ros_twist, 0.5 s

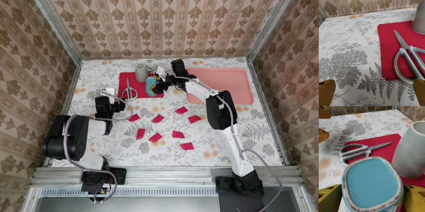R 491 124 80, 11 90 -42, 99 -13 -1, 70. L 381 338 71, 89 16 -43, 13 -99 -12, 93. Camera -93 20 851, 49 6 -87, 8 -100 -2

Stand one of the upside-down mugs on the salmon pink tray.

right_twist: {linear: {x: -0.002, y: -0.028, z: 0.083}, angular: {x: -0.05, y: 0.06, z: -0.09}}
right_gripper: {position: 0.060}
left_twist: {linear: {x: 0.000, y: 0.000, z: 0.000}, angular: {x: 0.00, y: 0.00, z: 0.00}}
left_gripper: {position: 0.093}
